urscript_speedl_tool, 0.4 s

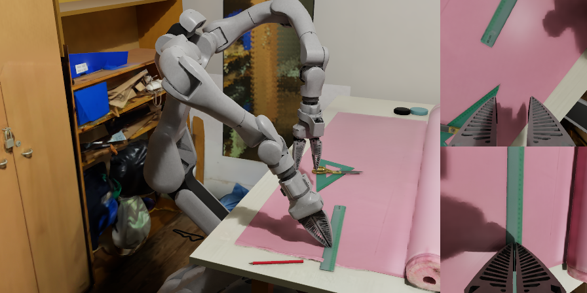R 322 800 1361, 52 85 -12, 81 -53 -24, 2. L 310 715 1745, 0 100 0, -98 0 -22, 65. Base. Camera 820, 0 34 94, 100 0 0

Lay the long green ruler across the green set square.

speedl(in_tool([-0.012, -0.016, -0.024, 0.13, -0.01, 0.01]), a=5) # right
rq_move(218) # right
speedl(in_tool([0.001, -0.002, 0.000, 0.01, 0.00, 0.01]), a=5) # left
rq_move(115) # left
set_base([0.000, 0.000, 0.000])
